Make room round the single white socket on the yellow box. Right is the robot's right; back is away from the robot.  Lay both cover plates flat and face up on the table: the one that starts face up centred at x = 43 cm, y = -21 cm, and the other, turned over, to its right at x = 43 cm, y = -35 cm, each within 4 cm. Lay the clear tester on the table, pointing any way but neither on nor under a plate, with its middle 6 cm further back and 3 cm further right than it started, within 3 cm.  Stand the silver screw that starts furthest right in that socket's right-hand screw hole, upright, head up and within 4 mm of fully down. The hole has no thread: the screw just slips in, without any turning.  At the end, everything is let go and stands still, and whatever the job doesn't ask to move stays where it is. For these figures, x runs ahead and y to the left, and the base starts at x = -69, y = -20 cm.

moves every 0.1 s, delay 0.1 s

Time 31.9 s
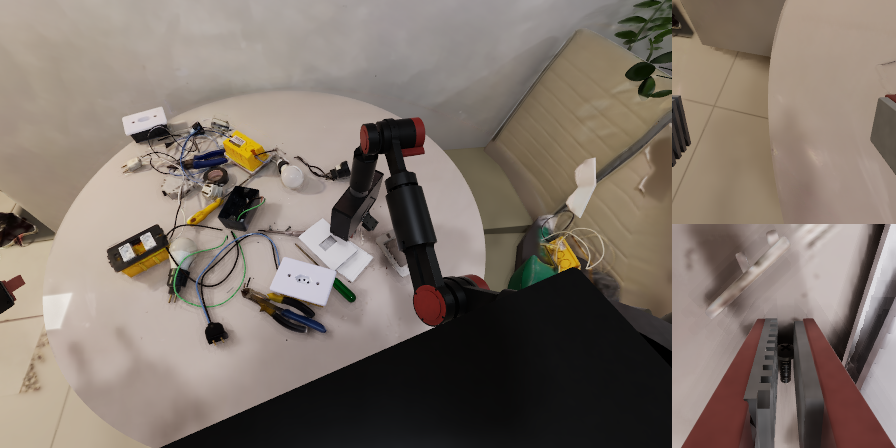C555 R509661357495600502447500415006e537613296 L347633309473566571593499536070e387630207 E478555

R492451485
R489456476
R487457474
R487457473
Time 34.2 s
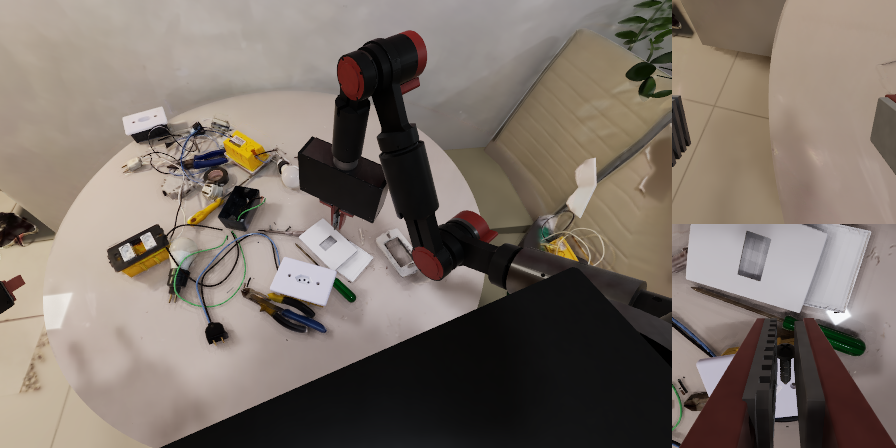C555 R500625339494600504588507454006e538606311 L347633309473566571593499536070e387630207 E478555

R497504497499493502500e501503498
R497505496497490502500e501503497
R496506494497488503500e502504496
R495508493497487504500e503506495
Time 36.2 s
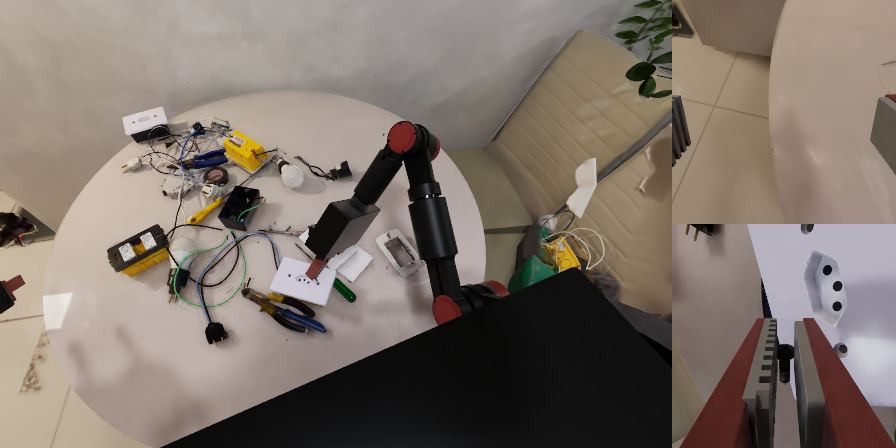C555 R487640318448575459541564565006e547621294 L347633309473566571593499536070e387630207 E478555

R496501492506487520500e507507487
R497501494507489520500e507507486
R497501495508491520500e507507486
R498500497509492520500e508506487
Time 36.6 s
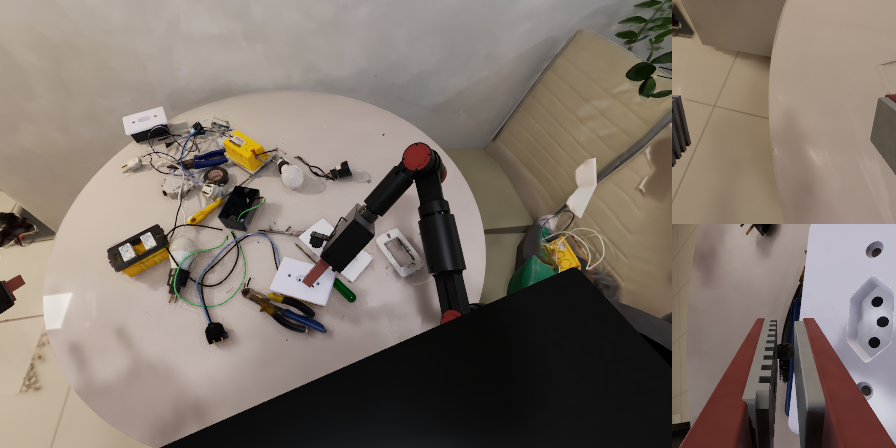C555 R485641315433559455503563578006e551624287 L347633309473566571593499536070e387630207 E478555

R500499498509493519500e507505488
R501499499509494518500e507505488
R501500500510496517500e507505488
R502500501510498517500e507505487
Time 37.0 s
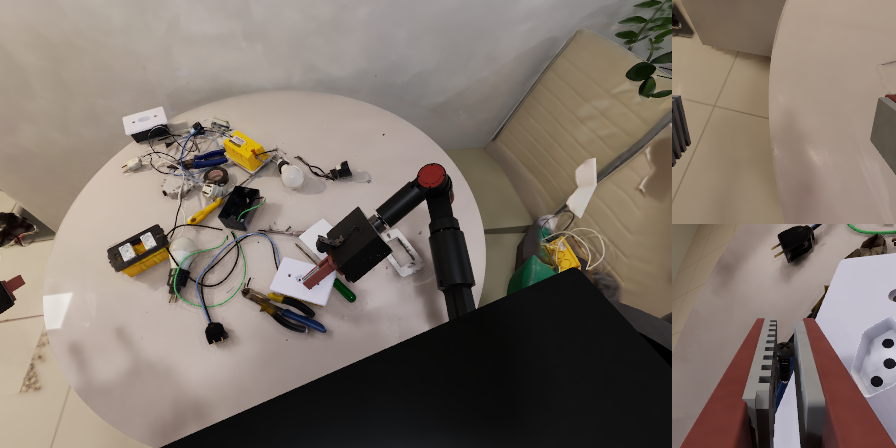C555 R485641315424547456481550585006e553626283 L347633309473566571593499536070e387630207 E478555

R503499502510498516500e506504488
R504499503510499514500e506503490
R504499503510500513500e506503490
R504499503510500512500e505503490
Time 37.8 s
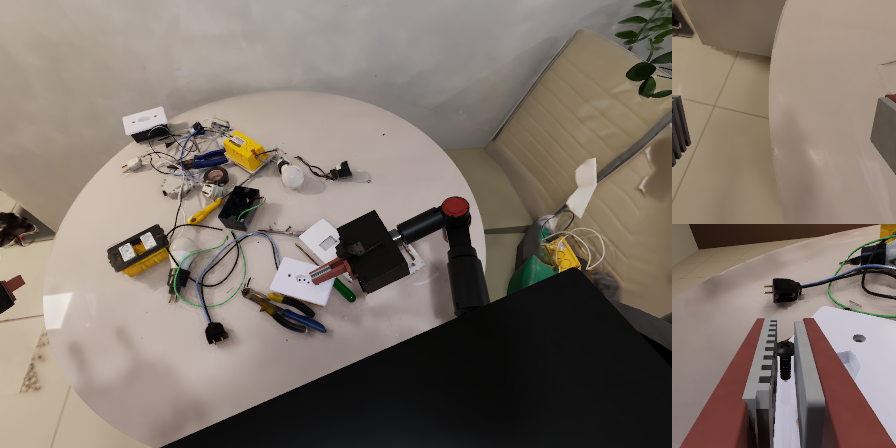C555 R488640318409525466468510594006e558629274 L347633309473566571593499536070e387630207 E478555

R504500502506501505500e503501495
R503500502504501504500e502500497
R502500502503501503500e501500497
Re501500499
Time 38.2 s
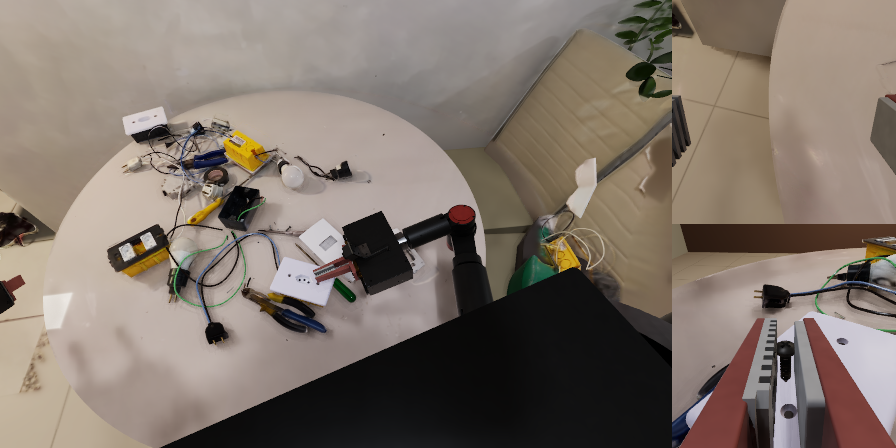C555 R489640319407521469469501595006e559630272 L347633309473566571593499536070e387630207 E478555

Re501500499
hold
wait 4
R500500500500500500506
R499502500
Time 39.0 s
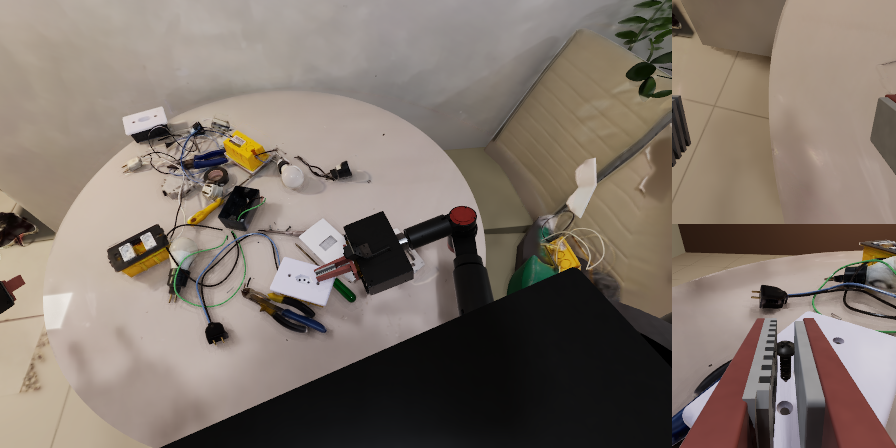C555 R490640319407521470469500595006e560630272 L347633309473566571593499536070e387630207 E478555

R500504500
R500504500
R500504500
R500504500
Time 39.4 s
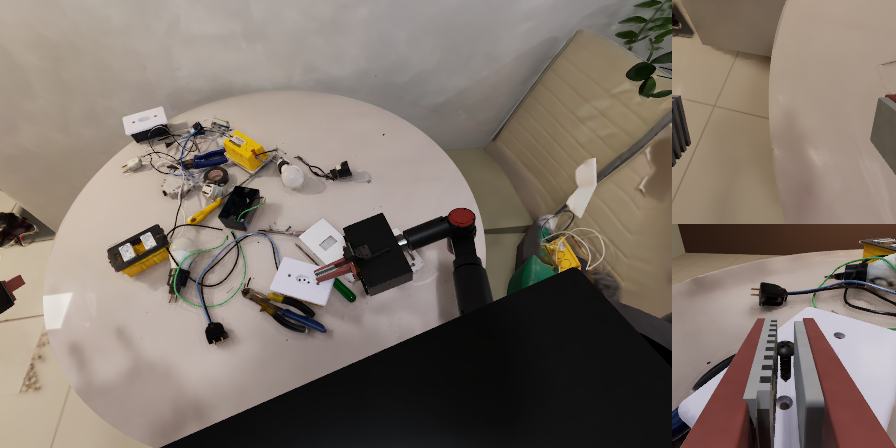C555 R490642319407520470469500595006e560630272 L347633309473566571593499536070e387630207 E478555

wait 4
R500500499
hold
R500501499
R500503499
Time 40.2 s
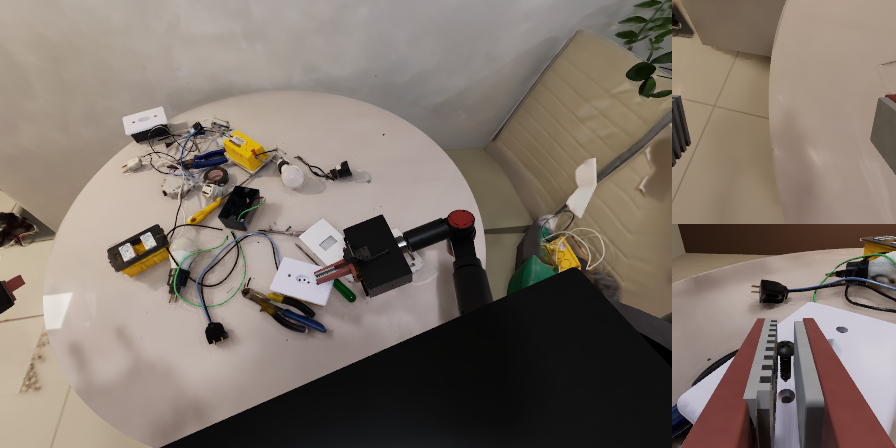C555 R490643319407520470469500595006e560630271 L347633309473566571593499536070e387630207 E478555

R500504499
R499503500
hold
hold
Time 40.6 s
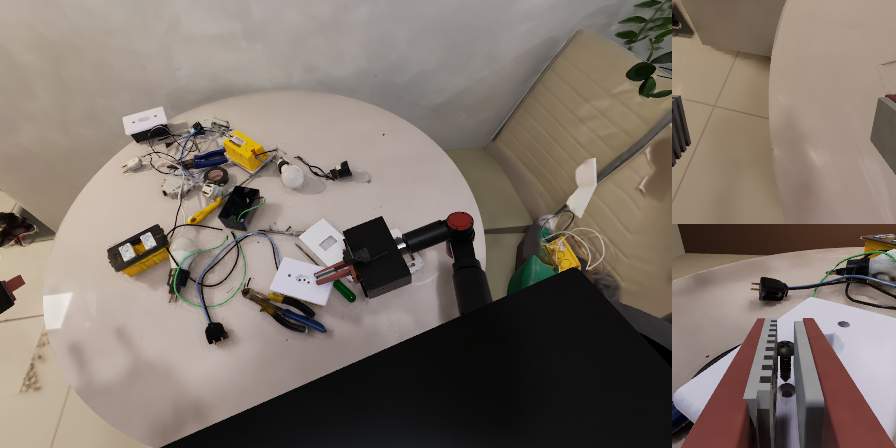C555 R489644319407520470469500595006e560630271 L347633309473566571593499536070e387630207 E478555

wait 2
R500502500
R500504500
R500502500
R500501500
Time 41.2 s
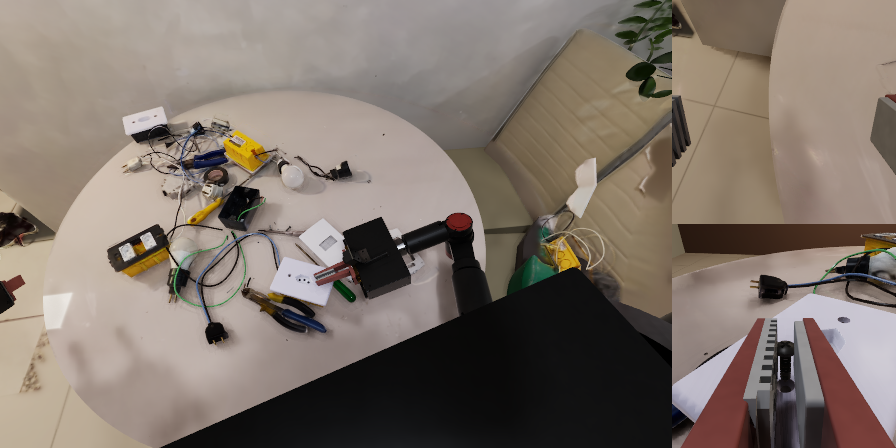C555 R489645319407520470469500595006e561630271 L347633309473566571593499536070e387630207 E478555

R500502500
R500503500
R500503500
R500503500
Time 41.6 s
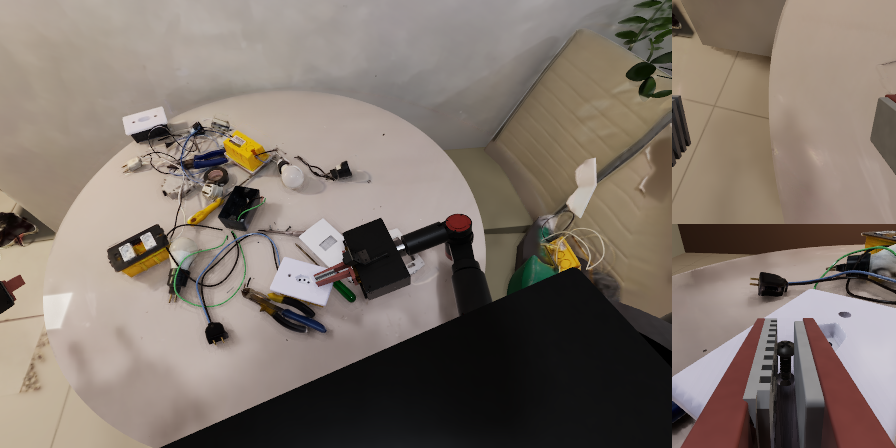C555 R489646319407520470469500595006e561630271 L347633309473566571593499536070e387630207 E478555

R500504500
R500503500
hold
hold
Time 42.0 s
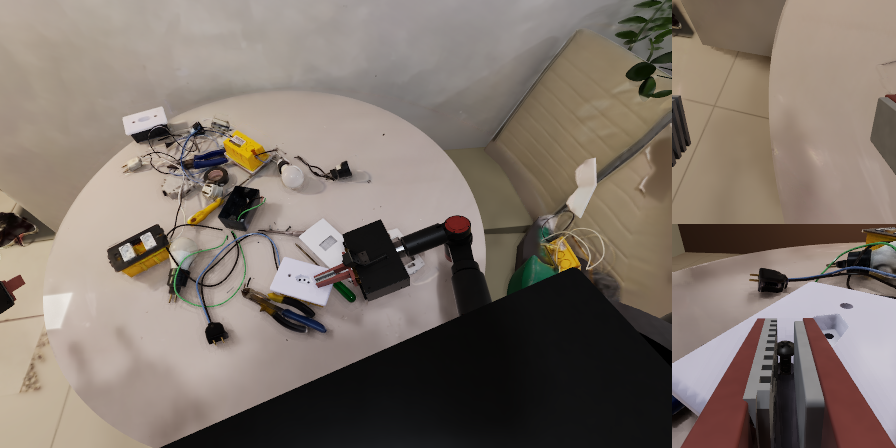C555 R489647319407520470469500595006e561630271 L347633309473566571593499536070e387630207 E478555

hold
hold
R500500500500500500529
R500499500500500500529
R500499500500500500520
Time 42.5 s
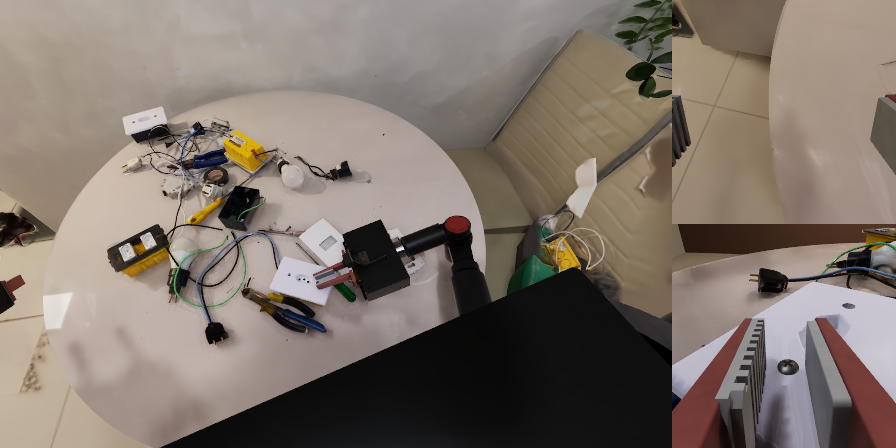C555 R489647319407520470469500595026e561630271 L347633309473566571593499536070e387630207 E478555

R500500500500500500508
hold
hold
hold
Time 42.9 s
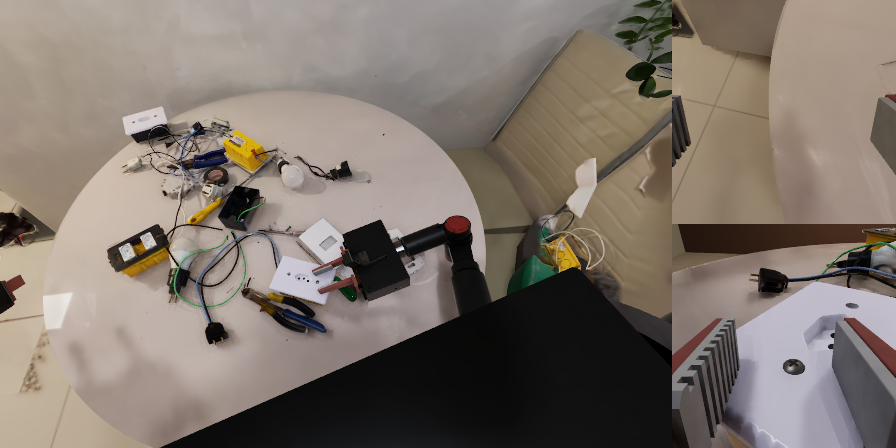C555 R489647319407520470469500595034e560630272 L347633309473566571593499536070e387630207 E478555

R495480502499500497500
R490461504498500493500
R483458508498499489500
R477462510498499486500
R476463511497499485500
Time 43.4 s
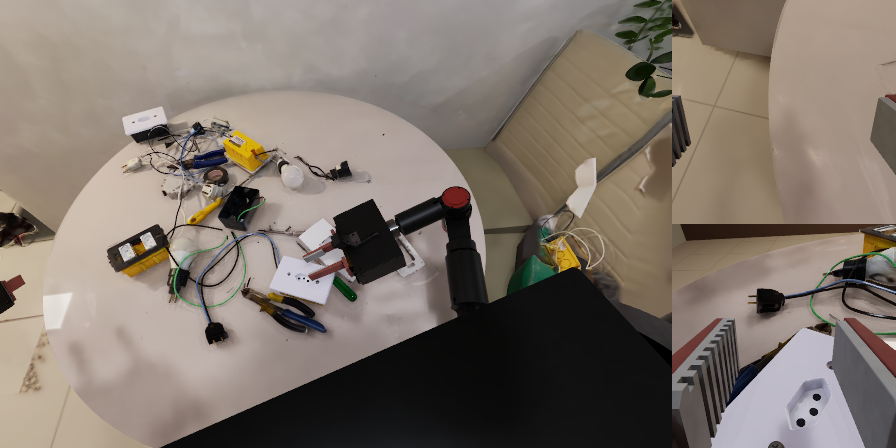C555 R483632322411534468470510595034e553627279 L347633309473566571593499536070e387630207 E478555

R477463511496499485500
R486477507500499492500
R497494501
hold
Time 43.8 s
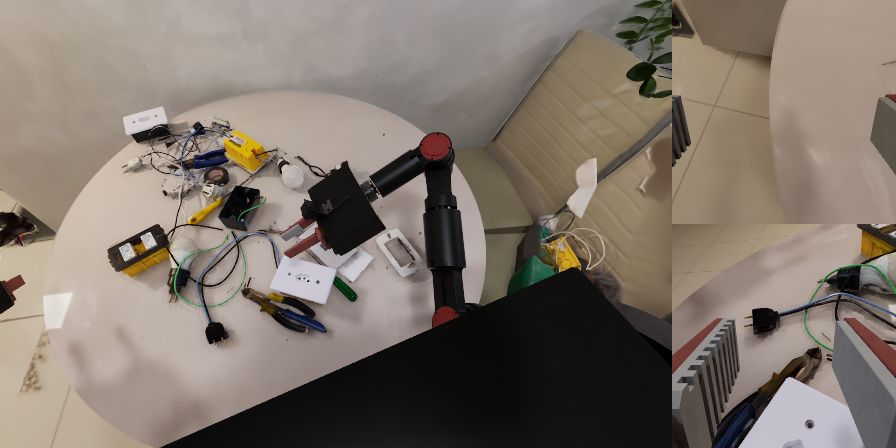C555 R476622324417544466470517594034e546621289 L347633309473566571593499537070e387630207 E478555

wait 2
R497503503499500498500e499498503
R489514510499502491500e497496508
R483527519500505483500e495492514
R481537527502507478500e493489519
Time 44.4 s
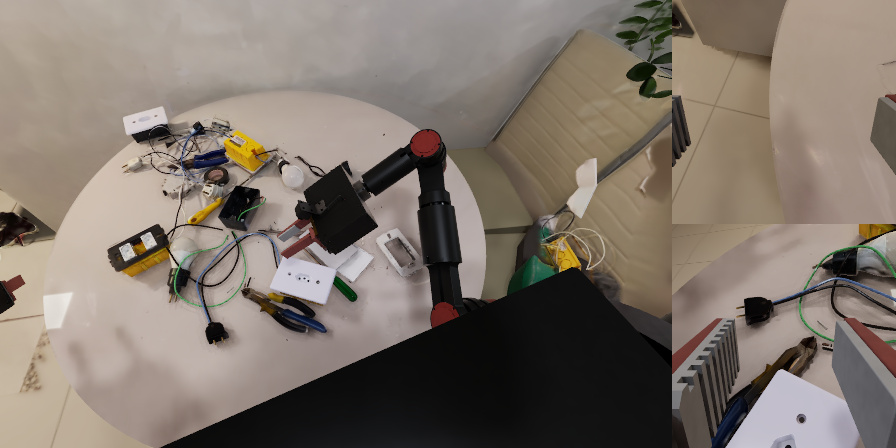C555 R474627327421552467474521594034e545620291 L347633309473566571593499536070e387630207 E478555

R485543536506509474500e492486522
R493546544510510471500e491484524
R502541549513511472500e492483524
R509532549514511475500e493485520
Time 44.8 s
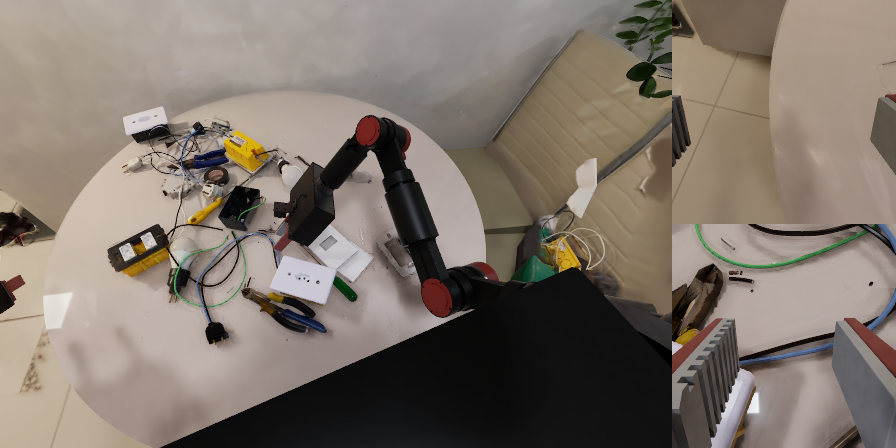C555 R469646343445582484496517599034e542615300 L347633309473566571593499536070e387630207 E478555

R511521542513508481500e494487516
R509510527509505489500e497492509
R504503510503502496500e499497504
hold
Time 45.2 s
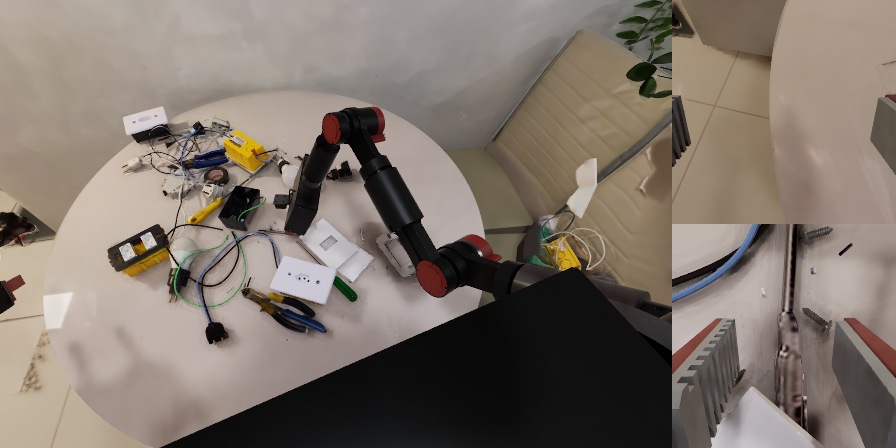C555 R472654358465594502509501600034e540610306 L347633309473566571593499536070e387630207 E478555

hold
hold
hold
R501503500500500500493
R502506500500500500493
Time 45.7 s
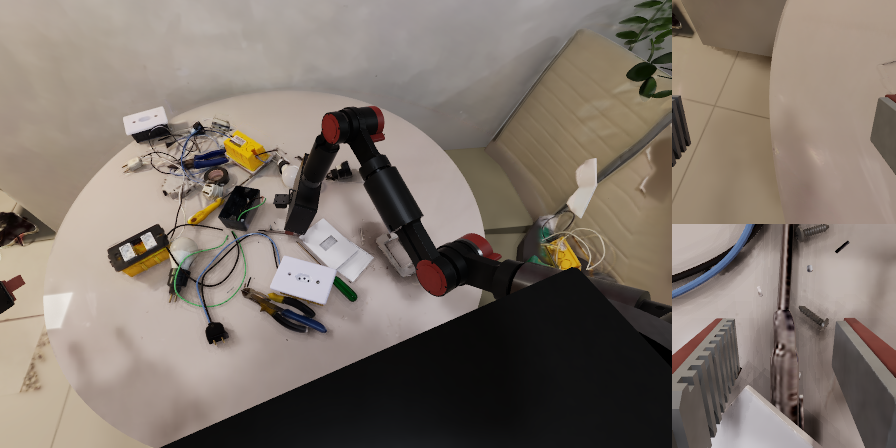C555 R472654358465594503509501600031e540610306 L347633309473566571593499536070e387630207 E478555

R501507500
R501507500
R502505499500501500500
R502505499
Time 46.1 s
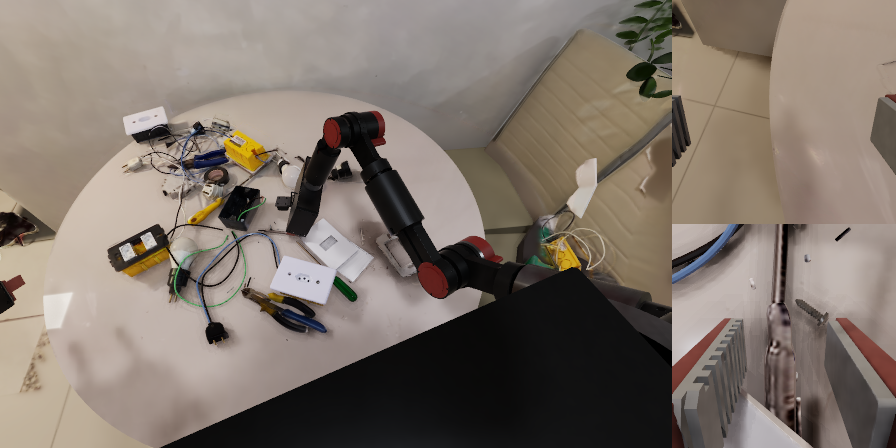C555 R473657358466594503509501600028e541611305 L347633309473566571593499536070e387630207 E478555

R501505500
R501504500
R501503500
R501504499
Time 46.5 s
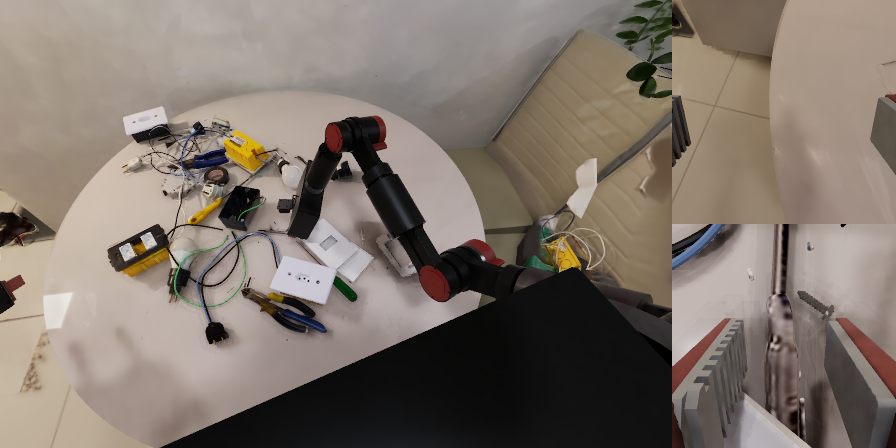C555 R474658358466594503510501599028e541612305 L347633309473566571593499536070e387630207 E478555

R501504499
R501504500500501500500
R501504500
R501504500
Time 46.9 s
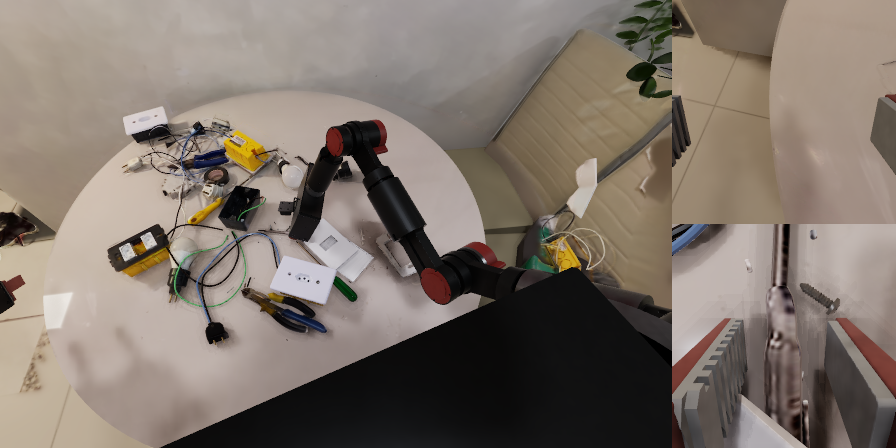C555 R474660358466594503510501599028e542613304 L347633309473566571593499536070e387630207 E478555

R501504500
R501504499
R500503499
hold
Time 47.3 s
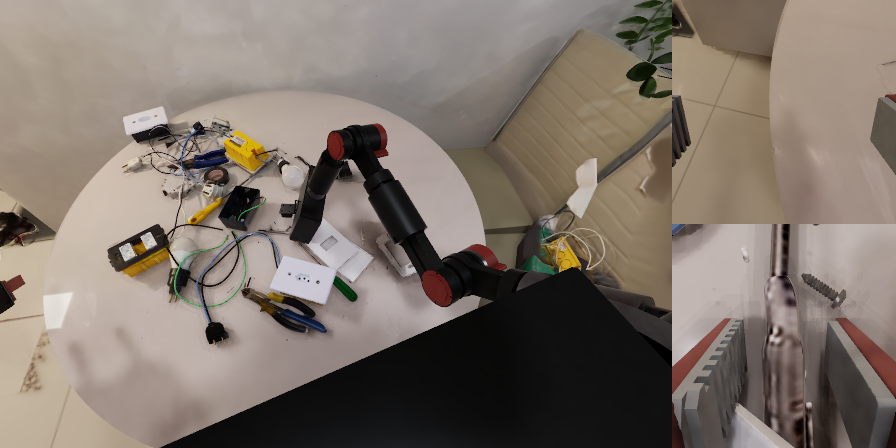C555 R475662358466594503511501599028e542614303 L347633309473566571593499536070e387630207 E478555

hold
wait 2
R500500500500501500495
R500500500500501500495
R500500500500500500493
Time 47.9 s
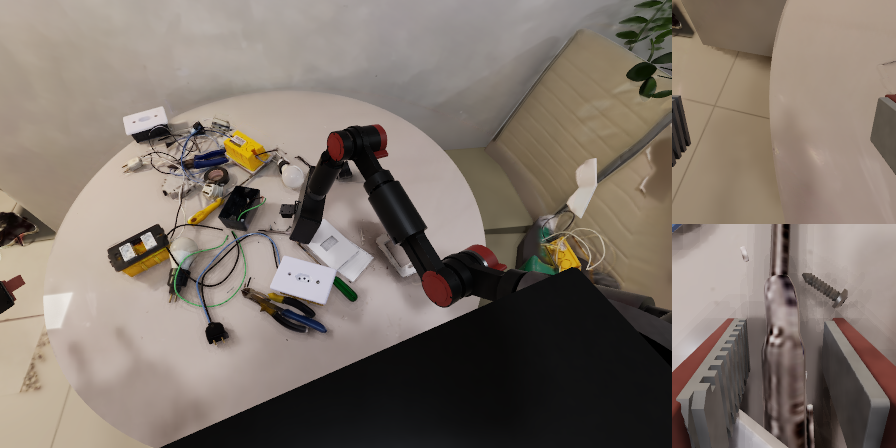C555 R474662357466594503511501599025e542614303 L347633309473566571593499536070e387630207 E478555

R500499500500500500493
R500499500500500500493
R500500500500500500493
R500500500500500500493
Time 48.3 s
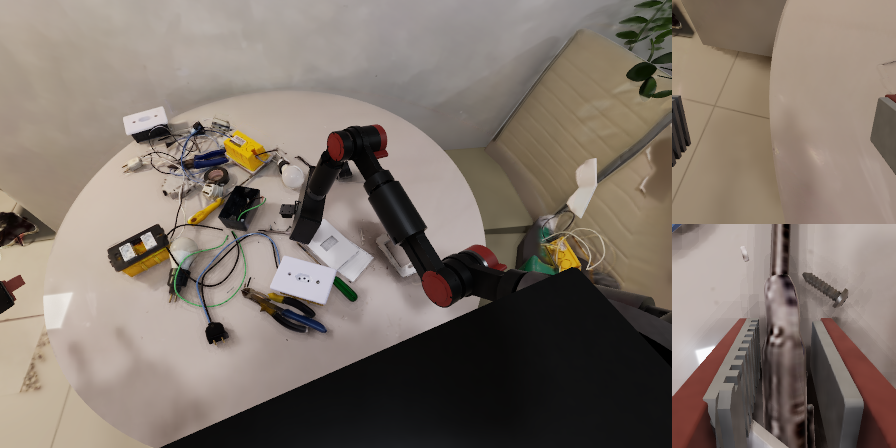C555 R474662357466594503511501599016e542614303 L347633309473566571593499536070e387630207 E478555

R500500500500500500494
R500500500500500500494
R500500500500500500495
R500499500500500500495
